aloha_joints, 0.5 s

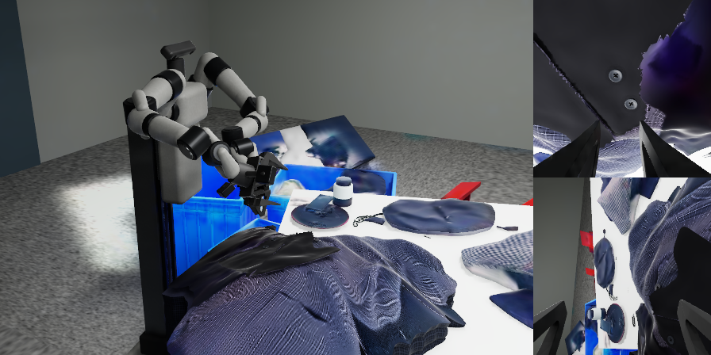R joints -52 74 -36 -62 114 63 -33, 506 -425 432, 68 61 -41, -4 -53 -85, 89. L joints -57 -23 -74 -76 -43 46 -84, 394 -281 286, 23 -7 -97, -72 65 -22, 31. Camera 923 -1648 927, -33 88 -34, 94 35 0
[-0.990, -0.397, -1.291, -1.331, -0.742, 0.806, -1.462, 0.34, -0.913, 1.286, -0.626, -1.086, 1.984, 1.097, -0.571, 0.99]

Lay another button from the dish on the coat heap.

done
